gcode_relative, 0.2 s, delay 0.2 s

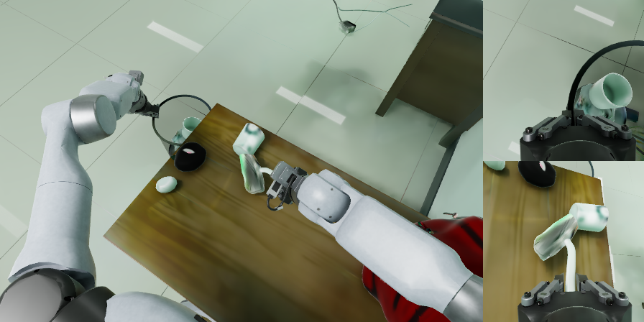R 501 73 150, 35 40 -85, 93 -2 37, 19. L 567 643 -73, 33 8 -94, 41 -91 7, 5. Camera 132 -36 980, 38 25 -89, 55 -83 0

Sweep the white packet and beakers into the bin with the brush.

T1 G91 G1 X-0.8 Y-3.3 Z-0.4 A0.8 B0.6 C-1.3 S0.0
T2 G91 G1 X0.0 Y0.0 Z0.0 A0.0 B0.0 C0.0 S0.0
